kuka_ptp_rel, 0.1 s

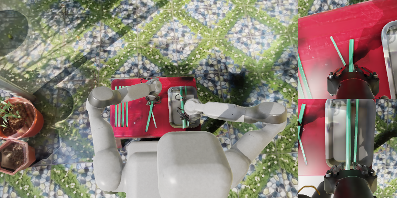R joints 13 40 -83 112 144 -20 60, 320 -171 88, -1 0 -100, 4 -100 0, 28. L joints -12 -75 85 -71 -149 32 -51, 457 39 16, -1 1 -100, -18 -98 0, 13. Camera 47 56 1433, 29 0 -96, -2 -100 -1

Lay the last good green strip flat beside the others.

R: GRIP(28.2)
L: PTP_REL {A1 -1.38, A2 0.89, A3 -0.44, A4 -1.92, A5 -1.38, A6 0.00, A7 -1.40}
L: GRIP(6.0)
